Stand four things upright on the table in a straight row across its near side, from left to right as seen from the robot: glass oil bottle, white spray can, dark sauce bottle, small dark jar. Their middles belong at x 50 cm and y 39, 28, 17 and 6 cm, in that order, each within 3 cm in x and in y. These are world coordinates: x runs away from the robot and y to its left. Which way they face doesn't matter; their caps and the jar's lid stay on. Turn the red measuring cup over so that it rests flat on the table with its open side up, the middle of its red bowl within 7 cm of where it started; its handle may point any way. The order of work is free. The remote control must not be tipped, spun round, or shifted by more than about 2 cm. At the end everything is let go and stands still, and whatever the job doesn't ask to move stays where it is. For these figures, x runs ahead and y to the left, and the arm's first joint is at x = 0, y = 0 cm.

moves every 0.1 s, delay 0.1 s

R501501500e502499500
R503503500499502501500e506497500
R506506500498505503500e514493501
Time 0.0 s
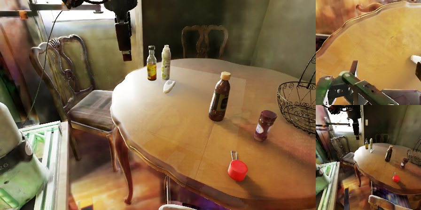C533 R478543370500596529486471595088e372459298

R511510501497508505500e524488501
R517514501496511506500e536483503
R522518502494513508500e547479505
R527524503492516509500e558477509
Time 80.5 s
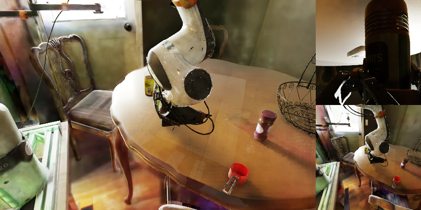C533 R508599406485558580401498483059e455463333

R505507503502501497490
R506507504502501497490
R507508504502501497490
R508507504502501497490
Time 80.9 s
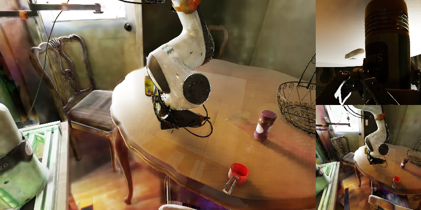C533 R507602405484558580402498482059e456464333

R508507504502502498490
R507507504501502498490
R507507503501502498490
R507507503
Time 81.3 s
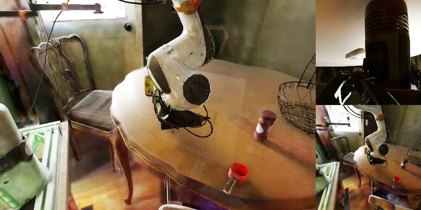C533 R507602406484558580402498482059e456465333

R507507503
R506507503
R504507501
R502507500
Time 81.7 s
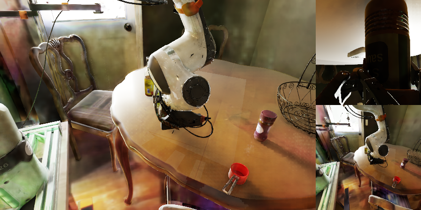C533 R508602407486556581401499483059e457465333

R501507499
R501507499
R501501499499500499530
R501496499499500499530
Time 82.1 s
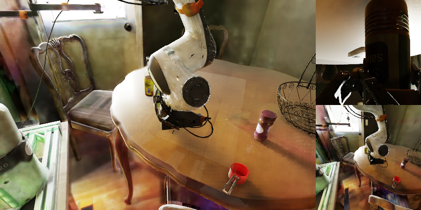C533 R508602407486556582401499484059e457465333

R501496498499500499530
R500496498499500499522
R500489486499500499514
R501482475498500499505
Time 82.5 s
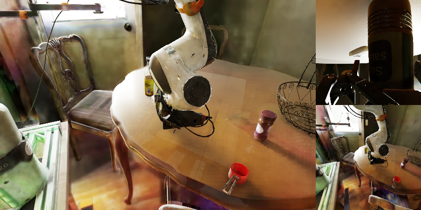C533 R509601407487556582401500484086e457465332

R502473462
R501464452
R509464448497503502500
R518466448496507504500
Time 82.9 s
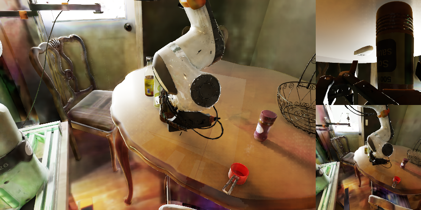C533 R515597398489557581401503485089e455463329

R532476456494513505500
R542486463493516506500
R552493469492519506500
R559499471491520505500
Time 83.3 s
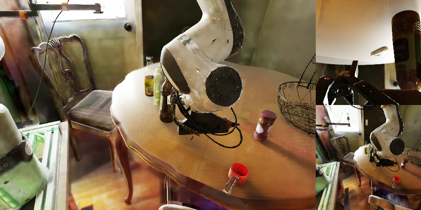C533 R527591386499560580400501498089e453461325

R564502473491521505500
R567505473491521505500
R569507473491522505500
R570507473492522505500
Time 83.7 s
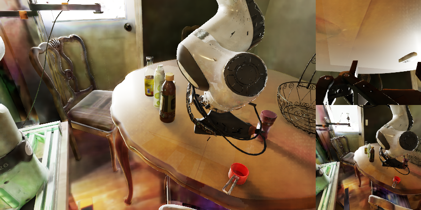C533 R547590377514567573402500519089e456463325

R570508474492522505500
R571508475491522505500
R570508476491522505500
R568508477490521505500
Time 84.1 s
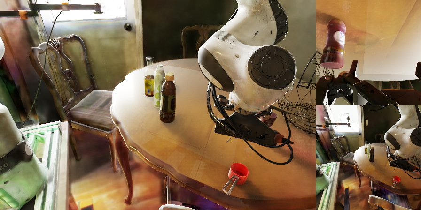C533 R568591369528572564409499541089e462468326

R559507480492518504500
R551506483492515503500
R533505488494510503500
R519503493496506502500
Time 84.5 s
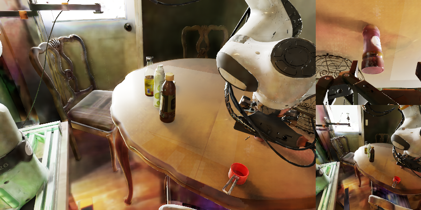C533 R585593363536576554417500556089e468474329

R509501497497503502500
R504500497497502502500
R501499497497502502500
R500499498497502502500
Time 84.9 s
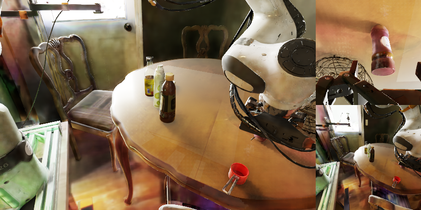C533 R588593363537577552419500558089e470477330

hold
hold
hold
R499499498
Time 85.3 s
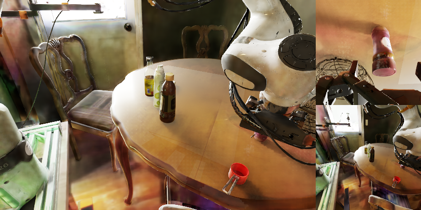C533 R588593363536579550420500559089e470477331

R499499498
R499499499
R498499500
R498499501
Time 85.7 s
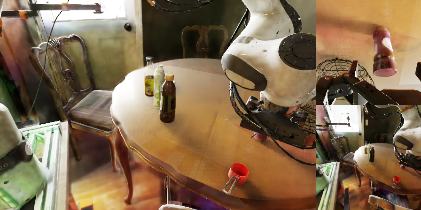C533 R588593362537579549420500560089e470477332

R498499501
R498499501
R498499501
R498499501
R498499501
R498499501
R498499501
R498499501
R498499501
R498499500
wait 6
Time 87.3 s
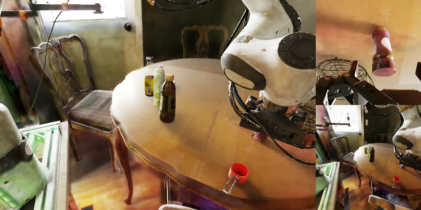C533 R588593362536579549420500560089e470477332

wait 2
R505509508
R510518517
R516530524
R523539527
R526537522
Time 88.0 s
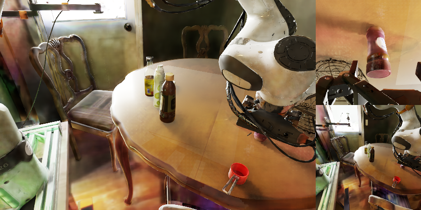C533 R587596367535579551419498558089e471478332

R529536519
R529533517500502498500
R529530516500503498500
R528528516500503498500
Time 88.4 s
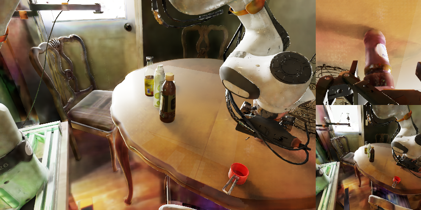C533 R590605372534579551418498557089e476485335

R524522512500503498500
R520516509500503498500
R517511505499503498460
R515508504499503498460
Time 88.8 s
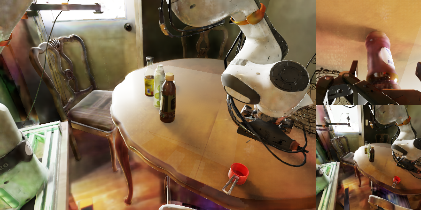C533 R593609374534579551418498557088e478491336

R513507504499503498460
R512508503500503498460
R510508503500502499460
R507507501499501499460
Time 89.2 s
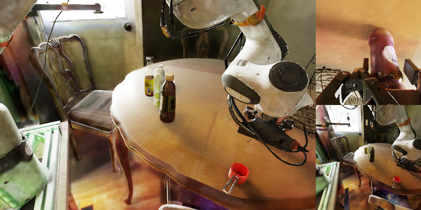C533 R595610375536579550419499559054e479492337

R505491499499501499460
R501477498499500500460
R499465498500500500460
R497454498500500500460
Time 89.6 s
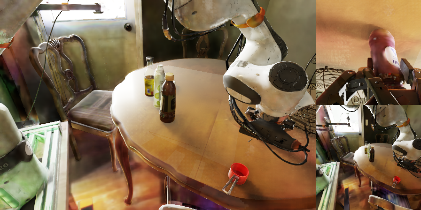C533 R598609376537579549420500560047e479493338

R494460499
R490470498
R486482497500497503490
R483490496500497503490
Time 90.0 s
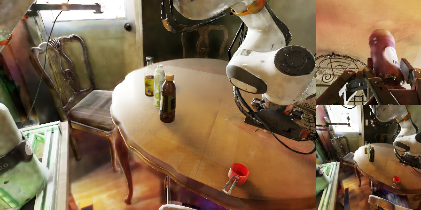C533 R601601376540577549421502561047e477490338

R483492496500497503490
R485492497500498503490
R487493498
R491496498
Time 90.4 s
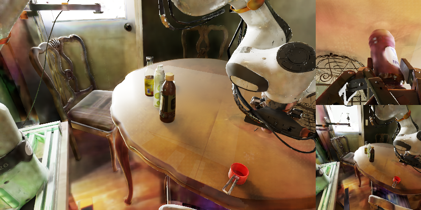C533 R598599376538578549420501560047e476488338

R495499499
R499502500
R501502500
R503502501
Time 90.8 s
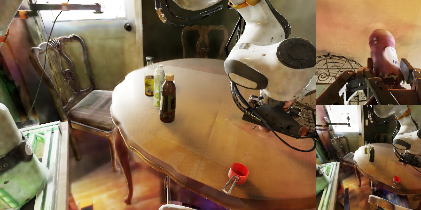C533 R596598375536579550420500559047e475486337

R504501501
R504501501
R504501501
R504501501
R504501501
R504501501
R504501501
R504501501
R503501501
R503502501
R502502500
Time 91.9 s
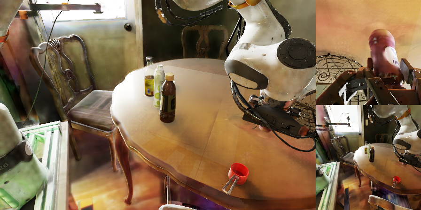C533 R596598375536579550420500559047e475486337

hold
hold
hold
hold
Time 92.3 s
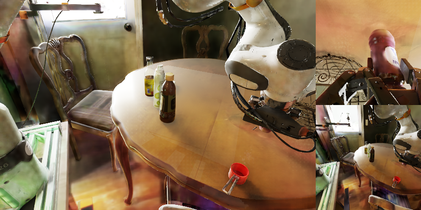C533 R597599375536579550420500559047e475486338

R486499500500497500490
R472500501500494500490
R457500502500491500490
R445497503500489500490
R441493503501489500490
R437489502502488499490
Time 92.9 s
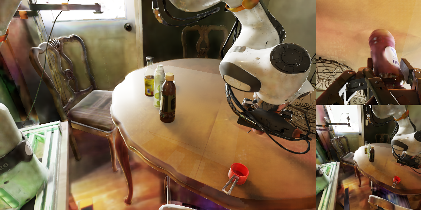C533 R590601376533580551416500554047e474484337

R434488501502488499490
R434488500502488499490
R433488500502488500490
R432488501502488500490
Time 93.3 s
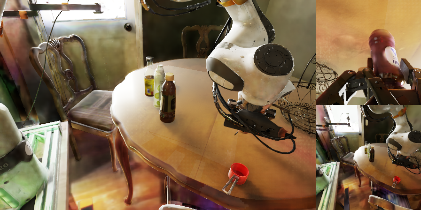C533 R576601377527580554411500545047e469477335

R433488501502488499490
R433488501502488499490
R433489501502488499490
R435489501502488499490
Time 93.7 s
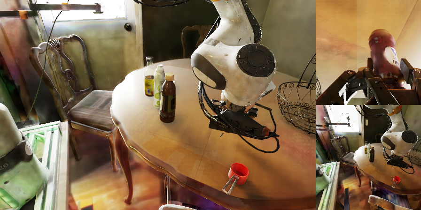C533 R561601378520580557406499535047e464471333

R435488501502488498490
R435488500502488498490
R436488500502489498490
R436488500502489498490
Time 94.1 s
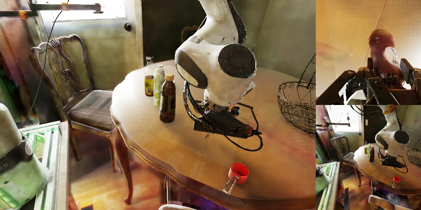C533 R548602378514580558403499525047e459466332

R436488500502489498490
R438488500502489498490
R443495500502490498490
R450501500502491498490
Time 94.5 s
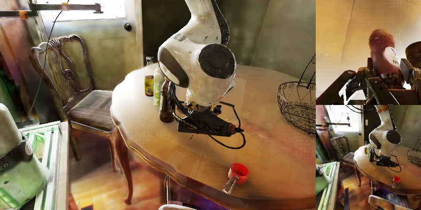C533 R531602379507580560401499513047e453461331

R459504499502493498490
R470508499502496498490
R480508499503497498490
R486509500502498498490
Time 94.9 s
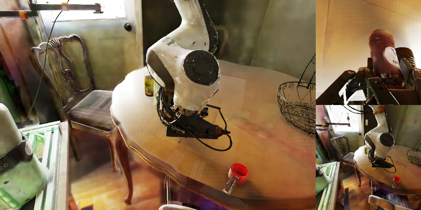C533 R521605379503580560400499507047e451460330

R490507500502499498490
R492508500
R494507500
R495508500
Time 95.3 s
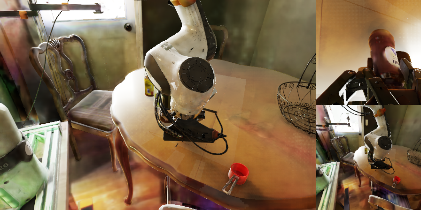C533 R520608379503579561400499506047e452461331

R496508500
R497508500
R499506500
R500504500
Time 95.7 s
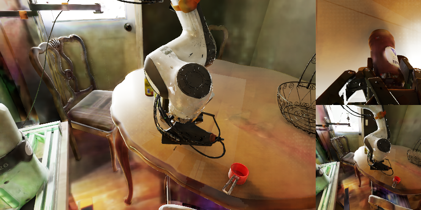C533 R519610379503579561400498506047e454462331

R499504500
R498504500
R498504500
R498504500
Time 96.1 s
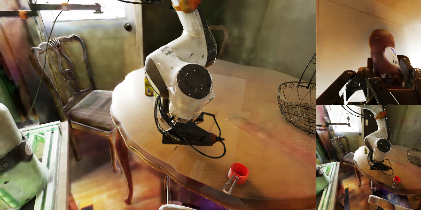C533 R519610379503579561400499506047e454462331

R497504499
R497504499
R497504498
R497504498
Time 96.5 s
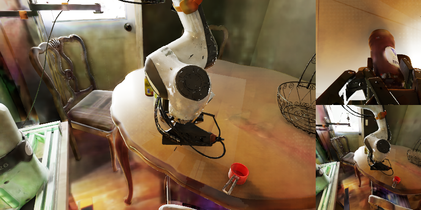C533 R519610379504578562400500506047e454463331

R497501497499499500540
R496498497499499500540
R496497497499500500540
R497496497499500500535
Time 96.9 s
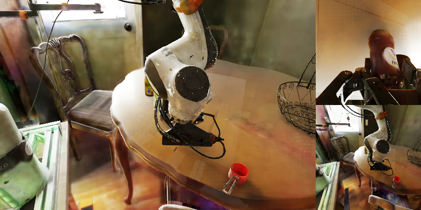C533 R519610380504578562400500506054e454463331

R497486490499500500526
R497477483499500500517
R496464474499500500509
R494452468
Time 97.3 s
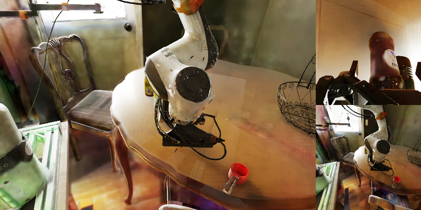C533 R519611378504578562400501506089e454463331

R491444465
R488441466
R485446470
R484452474
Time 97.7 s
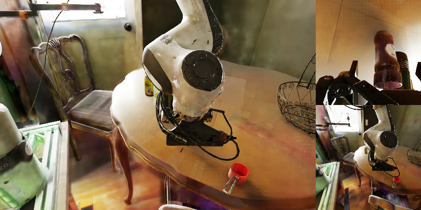C533 R521599368505579561400502505089e446457325

R483465484
R484476492501500503500
R485484497501500503500
R487489499501500503500
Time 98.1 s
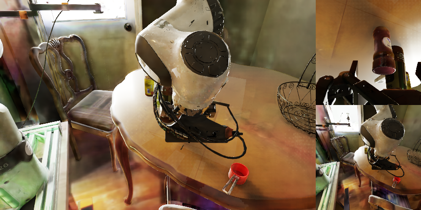C533 R520591363506579561400503506089e438453322

R489490498500500503500
R490489498
R492489499
R494491500
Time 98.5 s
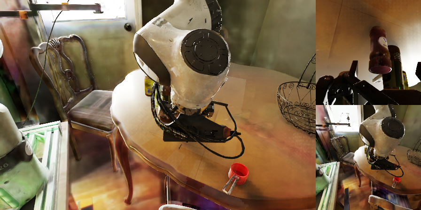C533 R519591363504579561400501505089e437452322

R496495500
R498498501
hold
R501502501
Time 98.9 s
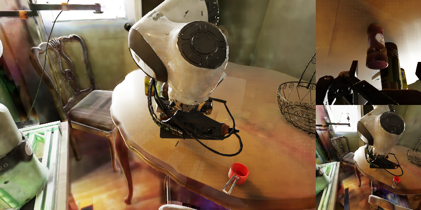C533 R517588362504579562400500506089e434451321

R502503500
R502503500
R502503499
R502503500
R502503500
R502503500
R502502500
R502502500
